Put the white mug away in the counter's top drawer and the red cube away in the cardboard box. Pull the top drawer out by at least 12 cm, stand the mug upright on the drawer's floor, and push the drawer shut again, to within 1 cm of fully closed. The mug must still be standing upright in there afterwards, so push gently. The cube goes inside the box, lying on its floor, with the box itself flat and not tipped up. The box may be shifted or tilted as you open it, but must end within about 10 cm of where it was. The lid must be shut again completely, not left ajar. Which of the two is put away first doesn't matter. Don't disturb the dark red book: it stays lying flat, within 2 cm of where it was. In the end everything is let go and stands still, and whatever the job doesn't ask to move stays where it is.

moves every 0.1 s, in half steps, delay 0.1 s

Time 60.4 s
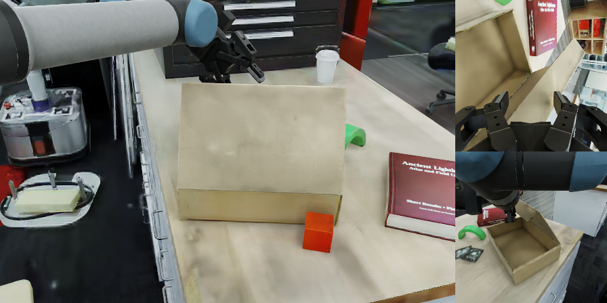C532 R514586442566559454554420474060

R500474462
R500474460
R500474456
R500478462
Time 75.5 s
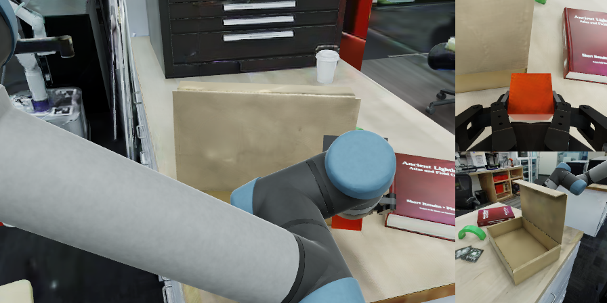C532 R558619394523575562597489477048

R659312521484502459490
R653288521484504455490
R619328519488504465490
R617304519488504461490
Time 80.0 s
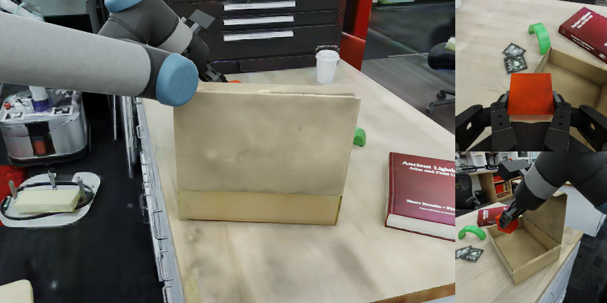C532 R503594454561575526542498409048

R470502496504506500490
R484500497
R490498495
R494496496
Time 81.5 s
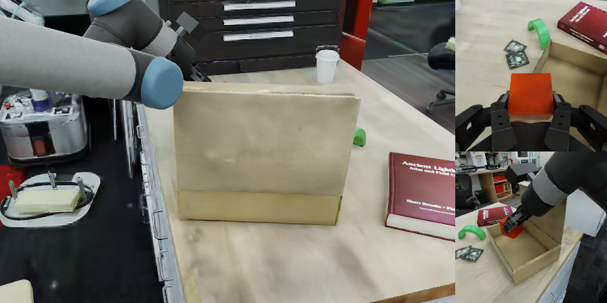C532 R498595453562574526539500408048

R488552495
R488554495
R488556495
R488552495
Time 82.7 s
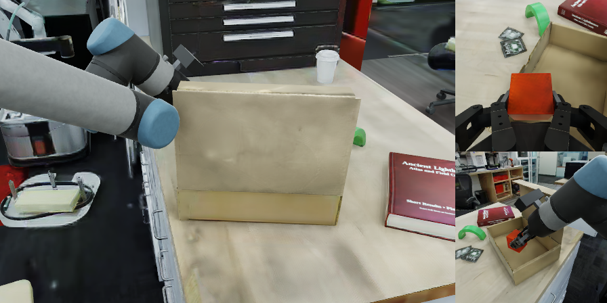C532 R496610451563574526538500408048

R513548487500502498490
R519546485500504496490
R523546483
R527546481500504496490
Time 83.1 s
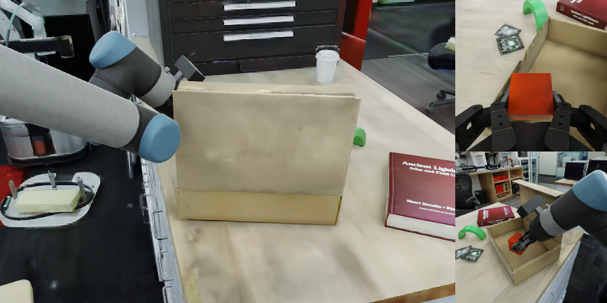C532 R497616449564573526537500407048

R529546482500504496490
R531546482500504496490
R531546482500504496490
R529542484
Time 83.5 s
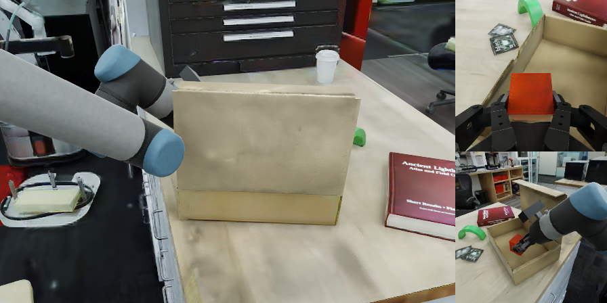C532 R500620447565571526536500407048

R527542481500504498490
R527544481498504502490
R525544479498504504490
R525546479498506506490
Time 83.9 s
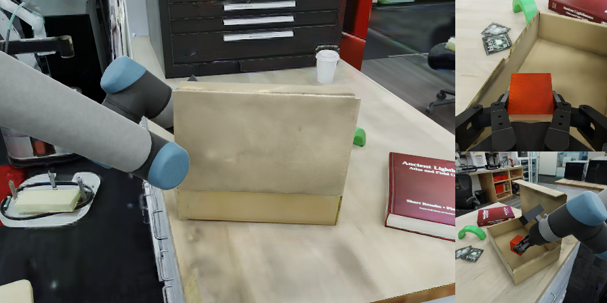C532 R503624445567570525534500406048

R525548479498506506490
R525548479498506506490
R525548479498504508490
R523544481498504506490
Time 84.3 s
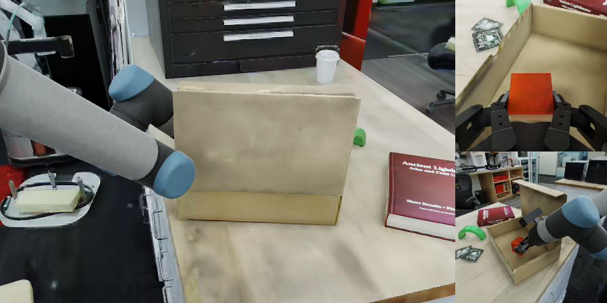C532 R506628443566572523533500405048

R521542483498504506490
R519542487498502506490
R513536491
R508532494
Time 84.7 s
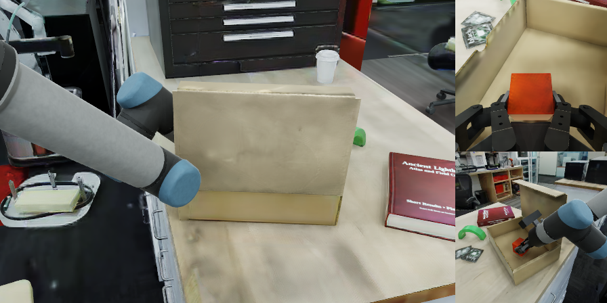C532 R509633441564573521531500405048

R506524496498502502520
R504518498498500502520
R504514498498500502520
R504510500500500500520
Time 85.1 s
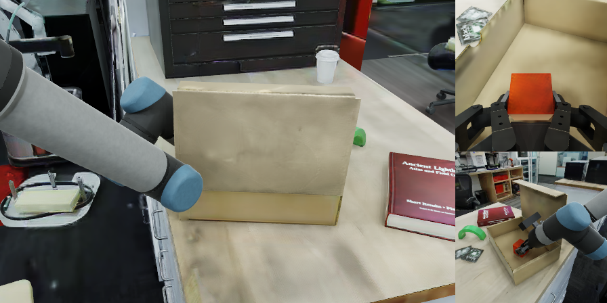C532 R509635440564574521531500405051

R502508500500500500514
R502508500
R502506500
R502504500
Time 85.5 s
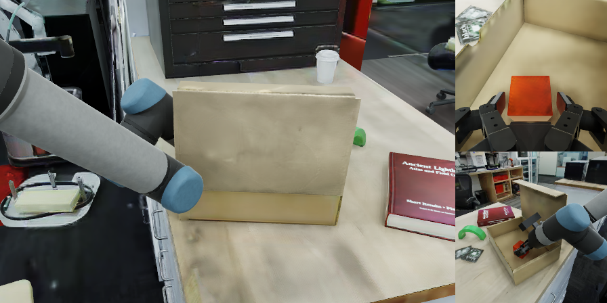C532 R509636440564574521531500405068

hold
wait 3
R494488500500504498500
R488478499500506496500
R484466497500510494500
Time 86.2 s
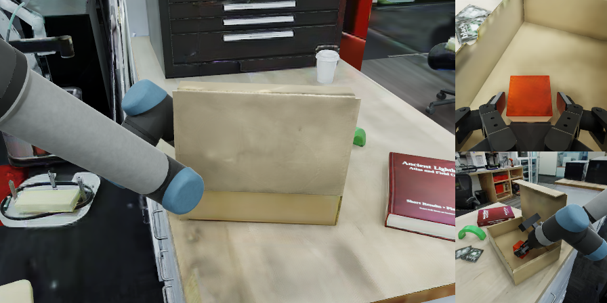C532 R510637440564574521531500405068

R478458499500510492500
R476454497503512490500
R478460497502510492500
R472464496503512490500
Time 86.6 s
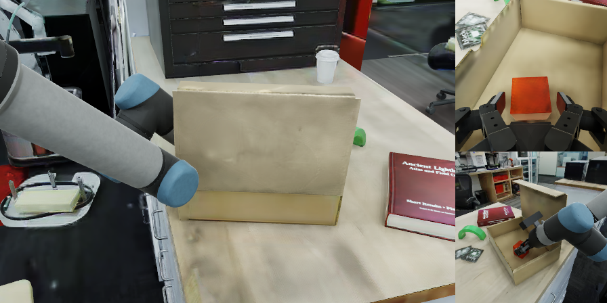C532 R508633440567572518526499404068

R468466496503514488500
R462466496503516486500
R458466494503518484500
R458468494503518484500
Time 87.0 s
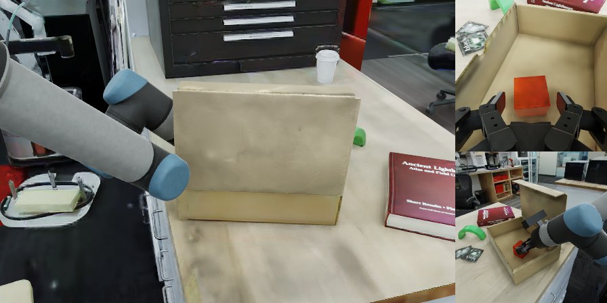C532 R506629440570569515522499402068

R458468492503518484487
R456468492503518486487
R457468490503518486487
R455468489503518486490
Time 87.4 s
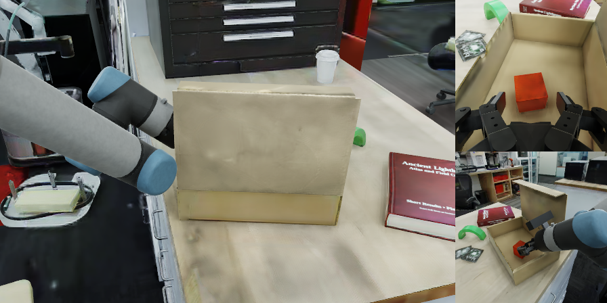C532 R501626439576564510513499401061

R455468487503518486500
R461472490501514490500
R463472488500510492500
R463474486500508494500
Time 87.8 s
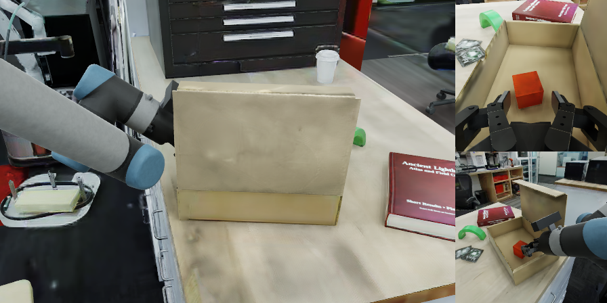C532 R497623438580560505507500400055

R461472484500506496500
R457472482
R457472480
R455470479
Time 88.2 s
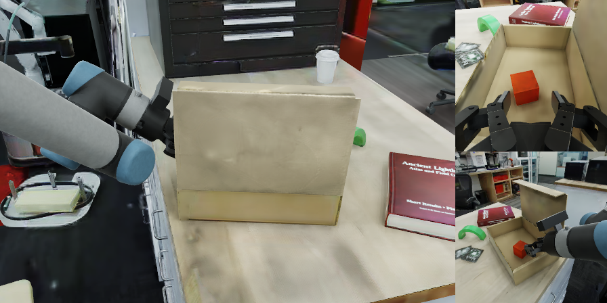C532 R493620436581558503503500400055

R455470479500504498500
R459472482
R459472480
R459474480
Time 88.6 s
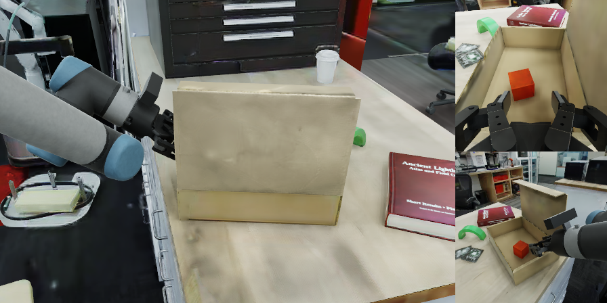C532 R488616434582558502502500400055

R459472480500504498500
R457472480
R457472480
R457472478500504498500
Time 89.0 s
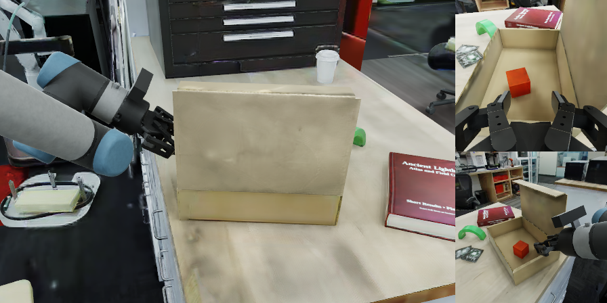C532 R484614432582557501501500400055

R455472477
R459474480
R461472476500504500500
R465470474
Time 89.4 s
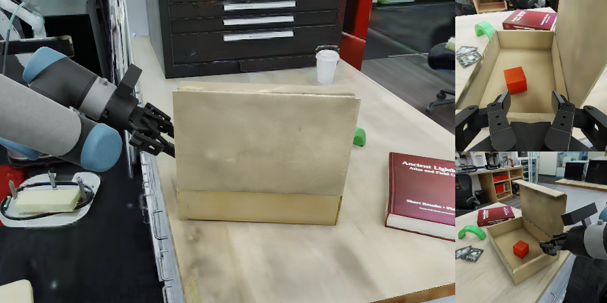C532 R479610429582557499499500400055

R468468470
R470468468498504500500
R470468468
R470468466
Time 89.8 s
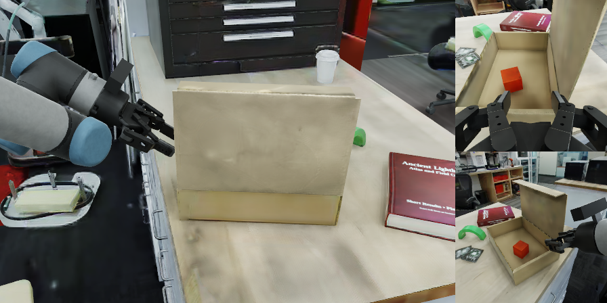C532 R475607426582557498498500400055

R470468466500502498500
R474472472
R484472469
R492474467
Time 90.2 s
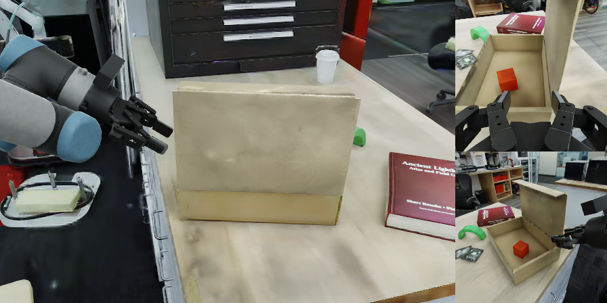C532 R473603423582557497497500400055

R498472464
R504472460500500502500
R506470458
R508470458
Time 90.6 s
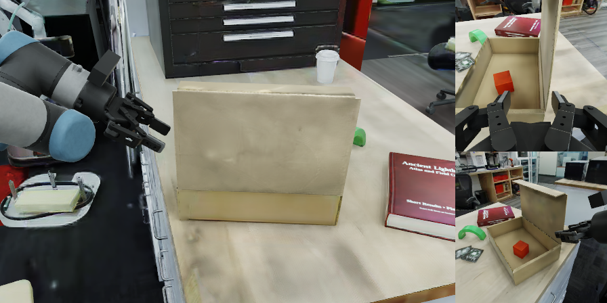C532 R472600419582557497497500400055

R508470456
R508472460
R506480468
R501488478
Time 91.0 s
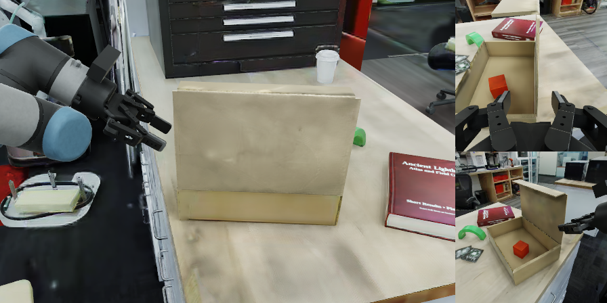C532 R474597415582557497497500400055

R499494486
R498496492
R498498494
R498498496
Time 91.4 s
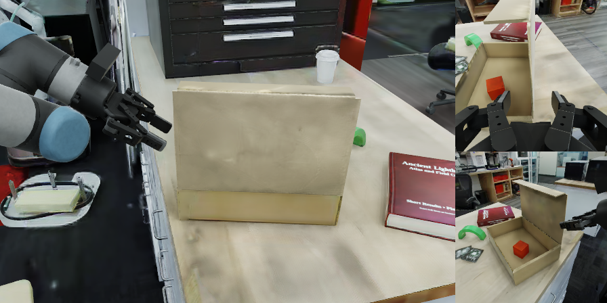C532 R474596413582557497497500400055

R498500496
hold
hold
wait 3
R512500503498500500475
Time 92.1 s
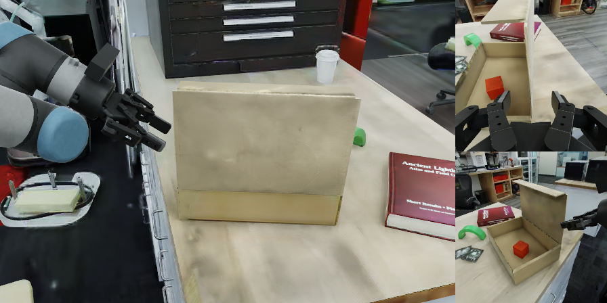C532 R474596412582557497497500400055

R524500503496498500475
R536500506496498500475
R544500508496496500490
R547500511496496500489
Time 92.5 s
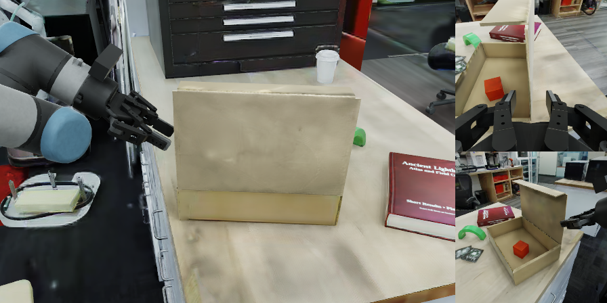C532 R476596412582557497497499400035

R549500511496496500500
R545500511496496500500
R537500520490490499500
R526502532486482497500
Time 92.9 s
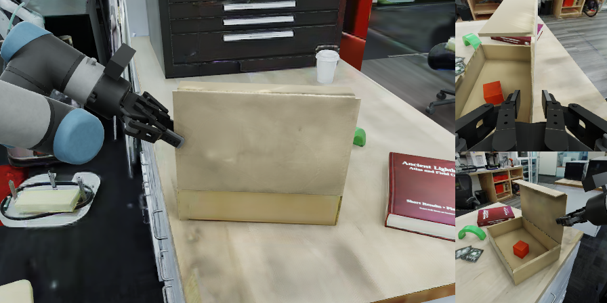C532 R480596413582557497499497400030

R518502541480476495500
R510502537482478495500
R508504540480476495500
R504506544480474493500
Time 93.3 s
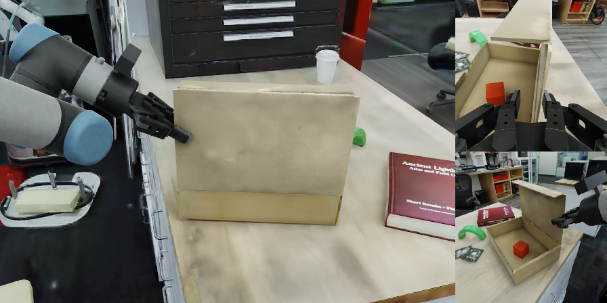C532 R484596417583556500507490401030

R503508546478470493500
R503512550476468491500
R501514550474464491500
R501514548474468491500
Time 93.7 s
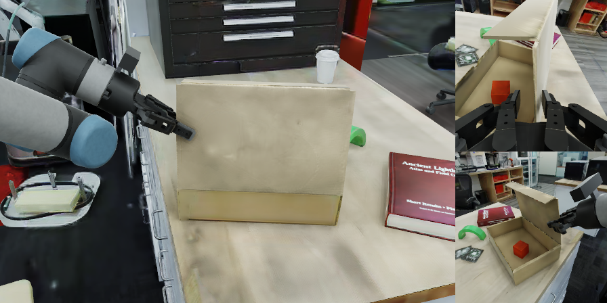C532 R484597421584554504516482403030

R501514548473466488500
R501514550471466488500
R501512546475468489500
R501512548473468488500
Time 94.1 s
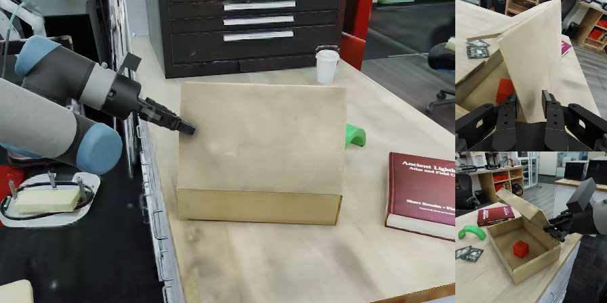C532 R484599426585551510530468410030

R501512550471466488500
R501510546473470488500
R501512548471468486500
R499512548471468486500
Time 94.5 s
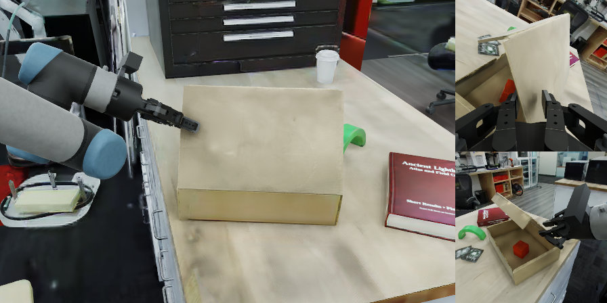C532 R485600431586549515539457419030

R500512544473470486500
R500514544471470486500
R500518544469468486500
R500516540473472486500
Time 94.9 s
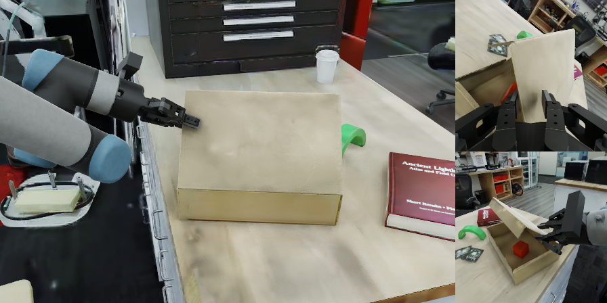C532 R485602436586547521546445431030

R500520542471470486500
R500522542471470484500
R500520540473474486500
R500522540471472484500
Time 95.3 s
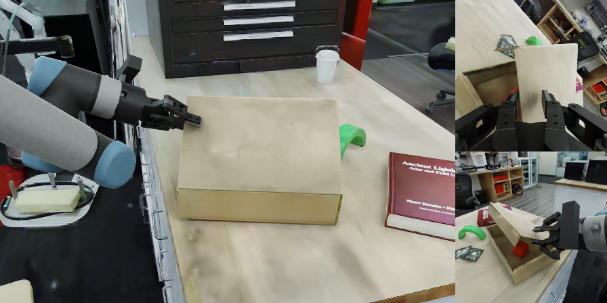C532 R485604440586545525550436442030

R500524540469470482500
R500522536473474484500
R500526538471472482500
R500528538471472482500
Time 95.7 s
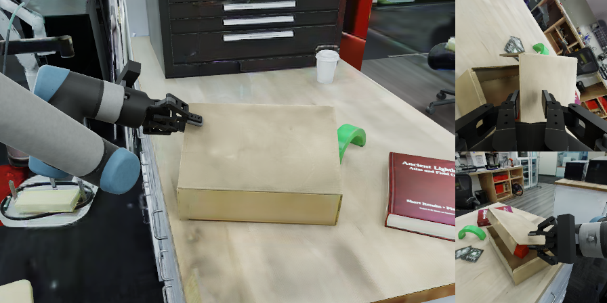C532 R485607445585543530552425459030

R500528536473474482500
R500532536473472482500
R500534536473472482500
R500534534473474482500
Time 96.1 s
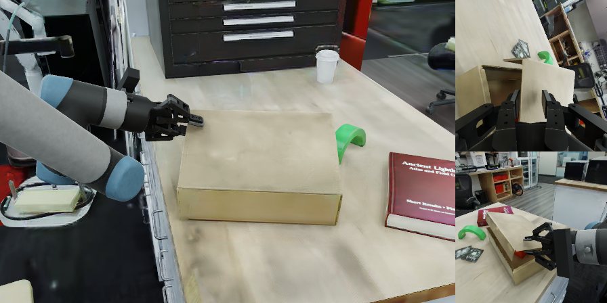C532 R485610448585540534550417474030

R488528527479478485500
R479522523483484487500
R467516518489488489500
R461514516490490493500
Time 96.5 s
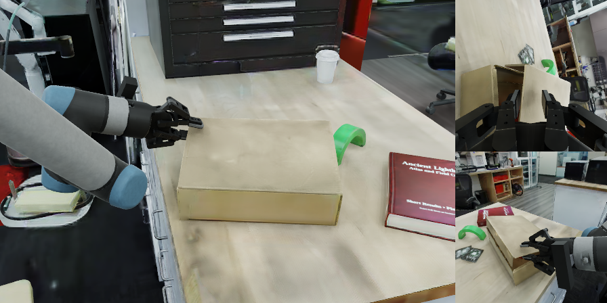C532 R484613452584539538546412487030

R459512514492492494500
R465512510494494496500
R468500504496496498540
R468490498498498498540
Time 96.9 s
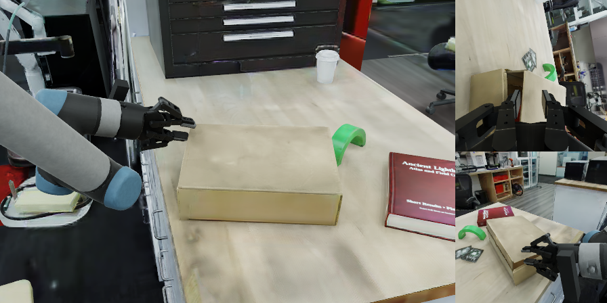C532 R480614453584538540544411491030

R468480494498498500540
R468470490500500500540
R467466488500500500540
R467462488500500500527
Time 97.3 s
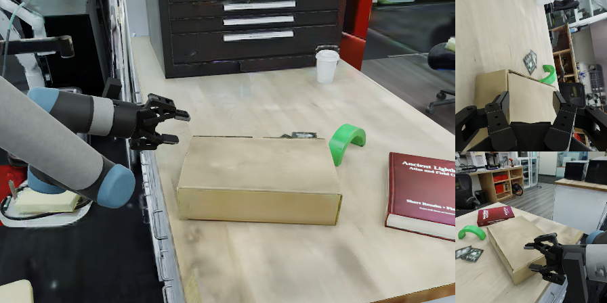C532 R476612452583538540544411493064

R471466488500500500515
R476474493500500500514
R484482495
R490490497
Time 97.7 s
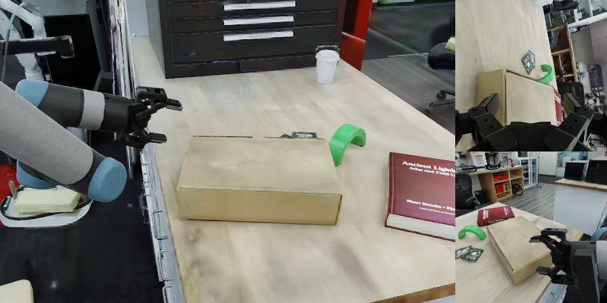C532 R473609451583538540544411493084

R494494500
R496496500
R496498502
hold
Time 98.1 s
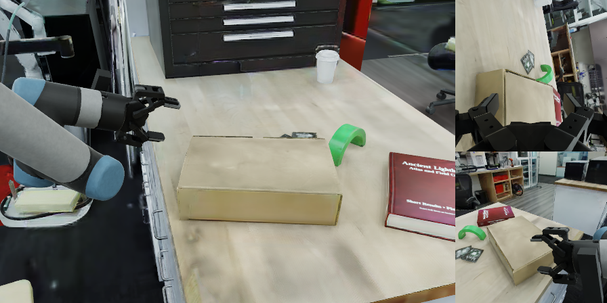C532 R473608451583538540544411493084

hold
hold
hold
hold
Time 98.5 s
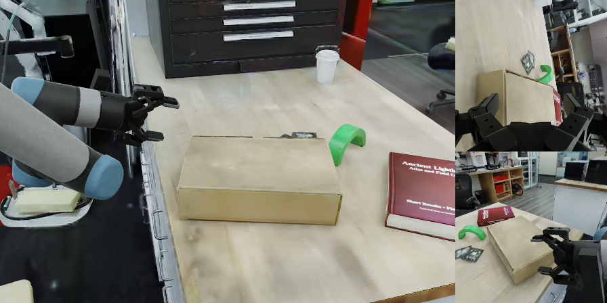C532 R472608451583538540544411493084

hold
hold
hold
hold
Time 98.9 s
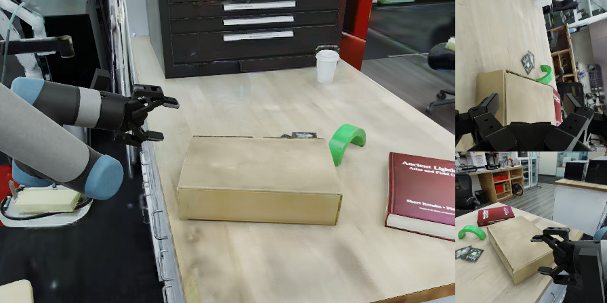C532 R472608451583538540544411493084

hold
hold
hold
hold
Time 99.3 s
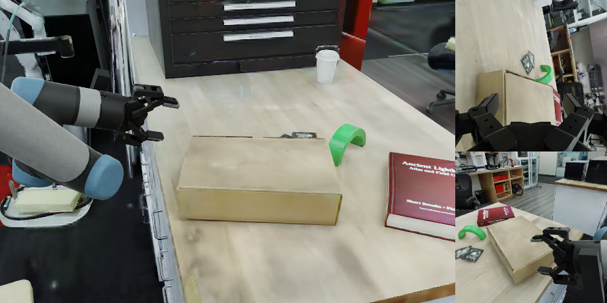C532 R472607451583538540544411492084

done
